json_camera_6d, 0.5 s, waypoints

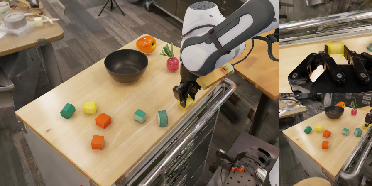R 164 27 963, 1 75 66, -75 44 -49, 41. Camera 686, 0 -75 -66
{"arm": {"position": [0.164, 0.027, 0.963], "rotation": [0.658, 0.497, -0.566, -0.753, 0.442, -0.488], "gripper": 0.041}}

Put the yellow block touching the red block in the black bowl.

{"arm": {"position": [0.145, -0.006, 0.953], "rotation": [0.658, 0.493, -0.569, -0.753, 0.436, -0.493], "gripper": 0.001}}
